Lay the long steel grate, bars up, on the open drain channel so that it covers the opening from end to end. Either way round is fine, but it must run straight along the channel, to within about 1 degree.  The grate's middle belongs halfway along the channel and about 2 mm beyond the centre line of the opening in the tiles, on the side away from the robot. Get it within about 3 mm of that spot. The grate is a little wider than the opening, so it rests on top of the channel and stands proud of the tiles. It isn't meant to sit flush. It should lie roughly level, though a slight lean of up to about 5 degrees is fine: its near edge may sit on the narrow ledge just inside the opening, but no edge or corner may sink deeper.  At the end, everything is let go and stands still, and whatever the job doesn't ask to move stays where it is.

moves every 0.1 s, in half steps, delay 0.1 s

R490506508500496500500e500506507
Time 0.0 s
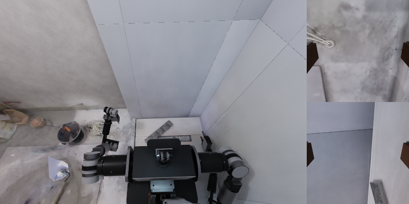C556 R621825366495538593502593462074e597792217 L386823396501600501600499505074e380801330

R462520527498488496500e500522524
R426538551497476491500e501542552
R391552573496464488500e500558578
R364560588495456482500e500568602
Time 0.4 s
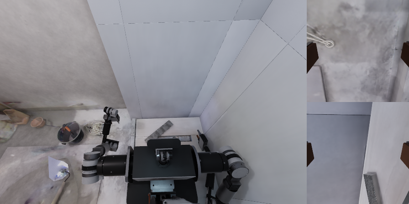C556 R605833375481541589515591461074e597799228 L386823396501600501600499505074e380801330

R347560596494448477500e500570624
R339558600495442472500e501568644
R346554600496440463500e502558659
R360548593497438459500e501544668
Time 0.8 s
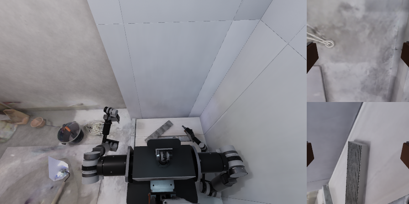C556 R571848395456553572550582470074e597811256 L386823396501600501600499505074e380801330

R387540587496440456500e500528670
R417532581497448452500e501512664
R448522576497454452500e502500652
R475512568497462454500e501488636
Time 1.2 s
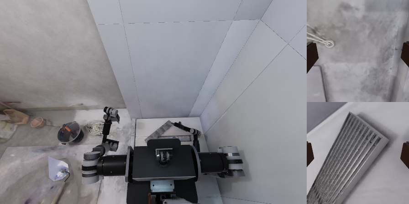C556 R552857411453573550582556495074e597816288 L386823396501600501600499505074e380801330

R495502560498472460500e502484610
R505498545497480469500e501484583
R505496528500490483500e500488549
R502496511501496496500e500496517
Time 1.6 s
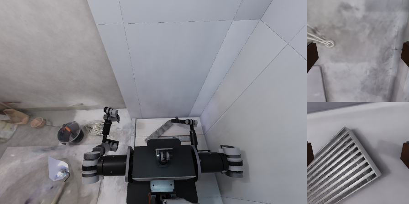C556 R552857420464583542593536508074e597813307 L386823396501600501600499505074e380801330

hold
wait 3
L500502500e500500500
L504504498500496500500e502502497
L509508497500492500500e503504495
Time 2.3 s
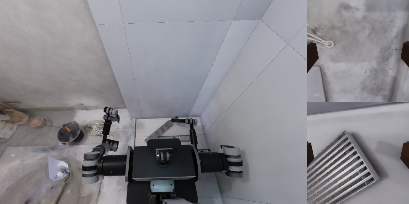C556 R552857420463583542593536509074e598813308 L387824396501600501600499506074e380801329

L514512497500488500500e504506491
L516516494500484500500e505508489
L520520492500482500500e507512486
L527524489500480500500e510514482
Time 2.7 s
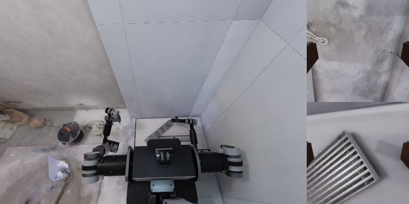C556 R552857420463583542593536509074e598813308 L390827395501600501598499518074e381803327

L531526487501476498500e511514481
L533528487501472498500e510516478
L536530486499470497500e513516477
L539532483499470497500e514516476
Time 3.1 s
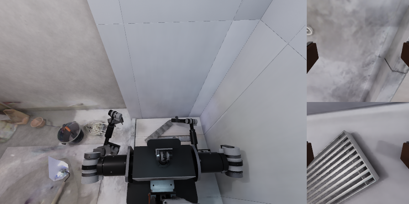C556 R552857420463583542593536509074e598813308 L397833392502600502592498538074e384806323

L544534479499468497500e515518471
L546534478499466497500e514518469
L549534475501464496500e514518469
L553534473501462496500e517518465
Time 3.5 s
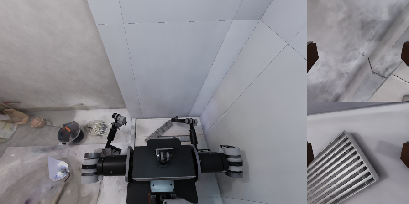C556 R552857420463583542593536509074e598813308 L407840388504600503579495561074e387810317

L554534471499462494500e517518465
L555532470497462493500e517516465
L557532466497460493500e518516464
L560530466498460492500e517516461
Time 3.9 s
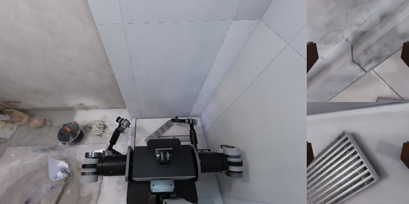C556 R552857420463583542593536509074e598813308 L419847381507600504556493582074e390813309

L561528464498460492500e517514461
L559526463497460491500e519514462
L560524461495460489500e519512462
L560520461494460491500e518510464
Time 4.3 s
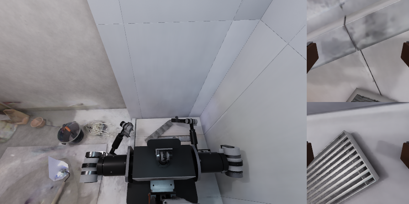C556 R552857420463583542593536509074e598813308 L432852374513599505527492596074e394816301

L559518460494462491500e518510464
L558516462495464489500e516510463
L556512461494464488500e515508464
L553510461492464490500e515506467
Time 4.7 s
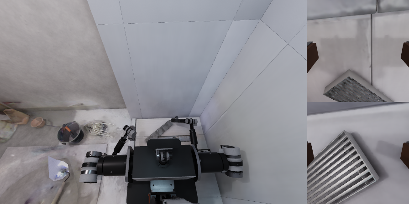C556 R552857420463583542593536509074e598813308 L445855366519598505497495600074e398818294

L551508465492466490500e514506469
L547506467492470490500e514504469
L543506469492472490500e513504470
L542504471494474491500e511504474
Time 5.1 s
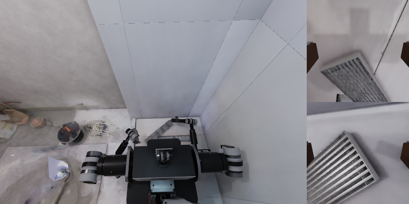C556 R552857420463583542593536509074e598813308 L455857359525597505473502596074e401819287

L536502472493478493500e510502478
L530500477493482493500e511502481
L527500482495484494500e507502483
L520500485496486495500e505502486
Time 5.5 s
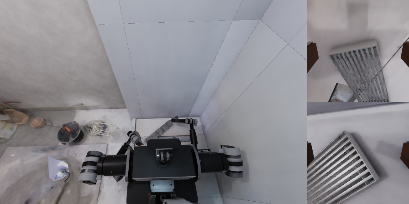C556 R552857420463583542593536509074e598813308 L462857354530595505459508591074e403819283

L515500489498490496500e504500488
L509500494e503500495
Le501500498
hold
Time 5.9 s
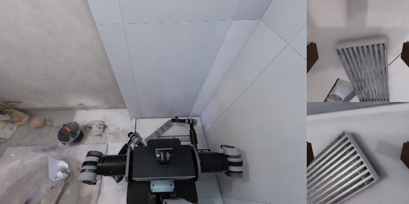C556 R552857420463583542593536509074e597813309 L464857352531595505455510589074e403820282

hold
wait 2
R501510503490500490460 L502510501500500500460
R504518505479500481460 L503520502500500500460
R502514508476500479460 L503522502499500502460e545498473
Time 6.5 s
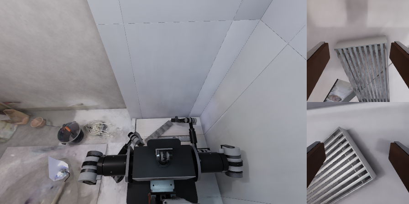C556 R553860420470589534595530506040e596811314 L464859353531595505455510589039e405819281

R502514508476500479461 L506522502499500502461e544498475
R502514508478500480476 L510522500498498499476
R502514508479500481500 L503522502
R501506506488500489500e503478546 L502514501
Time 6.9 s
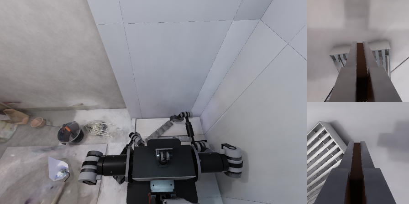C556 R554864421485597518599515502000e593804328 L466864353531595505454510588000e409819278

R499506504488500489500e505478542 L502512501
R505512503484500484500 L503516502
R501508506486500485500 L503516502
R499510504493500493500 L502514501
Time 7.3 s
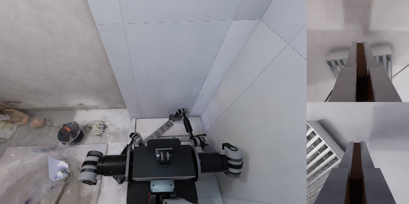C556 R554866422494600507600506501000e592799337 L466866354531595505454510588000e408819278

R498510503 L500512500
R498510499 L500512500
R498510499 L500510500
R498510499e512502504 L500510500
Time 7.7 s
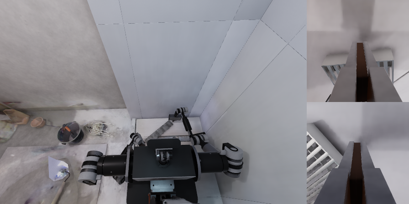C556 R554868422495600507600505501000e591797339 L466869354531595505454510588000e408819277

R501510498e515504503 L500510500
R504506501 L500506500
R498504499 L500504500
R497506498 L502506501
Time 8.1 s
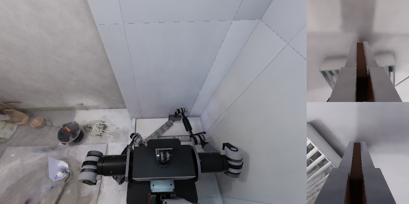C556 R554869422495600507600505501000e592797339 L467870354531595505454510588000e408819277

R498506499 L502506501
R498506499 L502506501
R498504499 L502504501
R499504497 L502504501
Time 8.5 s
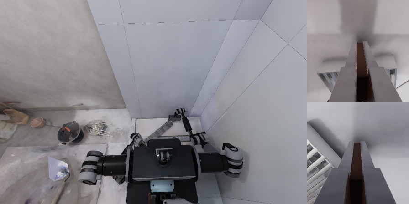C556 R554870422494600507600505501000e592797339 L467871354531595505454510588000e408819277

R499504497 L501504503
R497504498
Re511502502 Le487502508
R497500498e512502504 L502502501
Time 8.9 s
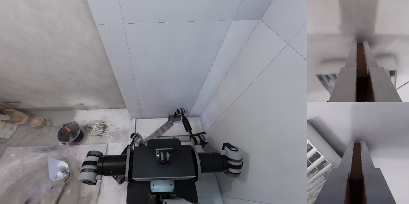C556 R553871421494600507600506501000e593797339 L467872354531595505454510588000e408819278

R499500497 L502502504
R497502498 L505500503
hold
R497500498 L503500502
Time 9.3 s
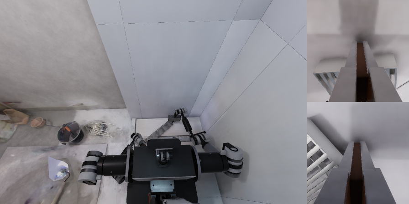C556 R553871421494600507600505501000e593798339 L468872355531595505454510588000e407819279

R497500498 L503500502
R498500496 L503500502
R498500496
R497500498
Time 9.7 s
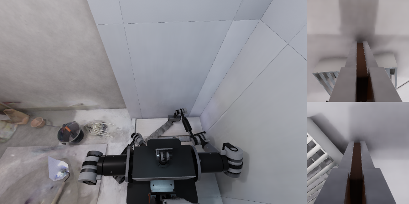C556 R553871421495600507600505501000e593798339 L468872355530595505454510588000e408819279

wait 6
R497498498 L503500502
R495498497 L505498503
R495494497 L503492502
R495490497 L503488502
R497486498 L503486502
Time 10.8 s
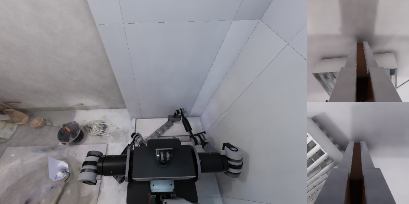C556 R553870420495600507600505501000e593798339 L468871355530595504454510588000e408819279

R496484499 L503482502
R496490499 L505488503
R496496499 L505496503
R495500497
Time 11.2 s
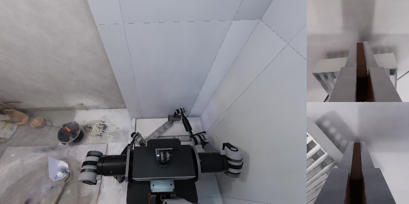C556 R553868421495600507600505501000e593798339 L468869355530595504454510588000e408819280

R495500497
R495500497
R495500497
R497500498
R497500498
R504496491499506502500 L508496503
R504496491499506502500e507508490 L508496503e483500515
R508498488499508502500 L508494503501504498500
R514494483499514502500 L509490504
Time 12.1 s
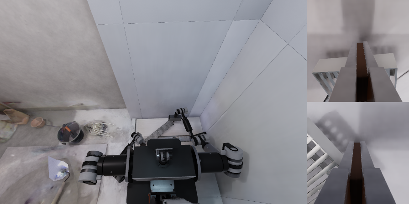C556 R555867419495600507600505497000e595799337 L469869356530595504455510589000e407819282

R518494481499514502500 L513490506500504500500
R518494481501514503500 L513490506500504500500
R510496485501510503500 L509492504
R510498485499510502500 L512496504501504498500
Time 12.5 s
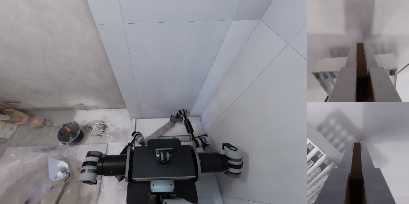C556 R559865416495600508599506487000e597802333 L470867356530595503457510590000e408819284

R517500482499514502500 L514498505
R518500481499514502500 L513498506501506498500
R516500480499514502500 L514498505501506498500
R516502480499516502500 L514498505
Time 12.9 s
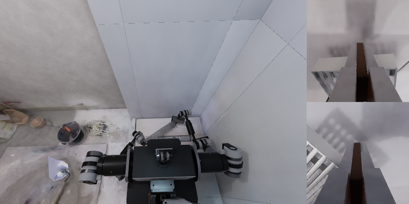C556 R563865413496600508597506477000e598805330 L472867357530595502460510591000e408819286

R509502487499508502500e513508492 L509498504e489500516
R499500494e510502500 L506498502500502500500
R504500491499508502500 L508498503500504500500
R514500483499514502500 L512498504499506497500
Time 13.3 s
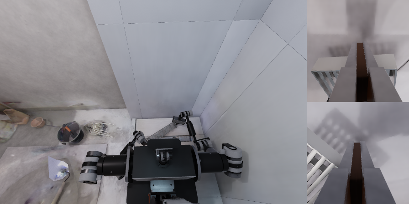C556 R566865411496600508595506471000e600806328 L473867357530596502461510592000e407819288

R518500478499514502500 L514498505
R516500480499514502500 L514498507501504498500
R516502480499516502500 L515498506500504500500
R507502486499508502500 L511498502
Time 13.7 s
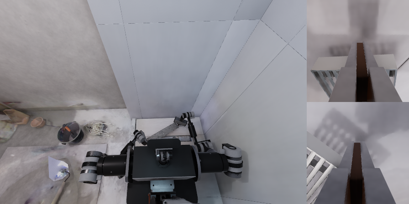C556 R570865407497600508592506460000e602808324 L475867358530595501464511593000e408818290

R507500486501508503500 L509498504501504498500
R512500482501512503500 L514500505
R506502487499508502500e504506488 L511500502e489498516
R506500487499508502500 L511498502501504498500
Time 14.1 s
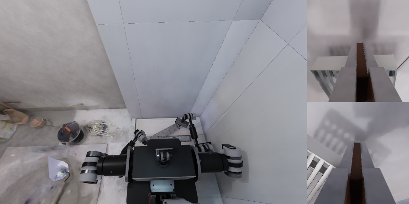C556 R573866405497600509589507455000e603810320 L477867359530595500466511593000e408818292

R512498482498514503500 L513498506
R516500480498516503500 L515498506500506500500
R516502480499514502500 L515498506
R515502479499514502500 L515498506501504498500
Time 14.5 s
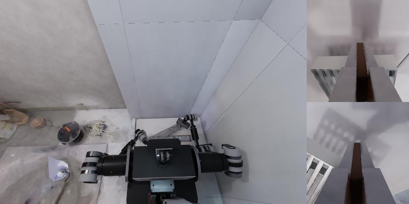C556 R577865401497600508584507446000e604811317 L479867360530595499469510595000e408817295

R515500479501514503500 L515498503501506498500
R507500486501508503500e501506484 L511498502e489498519
R507500486499508502500 L512498504
R510500482499512502500 L511500505500504500500
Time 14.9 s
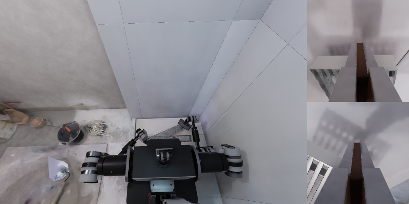C556 R581865398497600509579508439000e605813313 L480867360530595499471510595000e408817297

R512500479499514502500 L514498505
R515500479499516502500 L517498504499504497500
R515500479499516502500 L517498504499506497500
R505502486499508502500e503504485 L509498504e488496521
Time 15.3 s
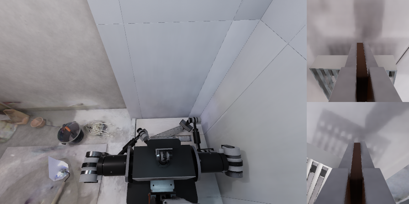C556 R585865394498600509571508430000e605814309 L483867361530595497475511596000e409816300

R506502487501508503500 L512498504
R510500482501512503500 L514500505500504500500
R512500479499514502500 L517500504
R513500477499514502500 L517498504501504498500
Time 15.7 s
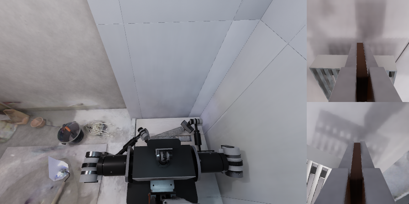C556 R588865391498600509565508424000e606815305 L485867362530595497477511597000e409815303

R505500486501508503500e500504486 L511498502e488496521
R505500486501508503500 L511498502500504500500
R511500481499514502500 L514500505500506500500
R511500481499514502500 L515498506
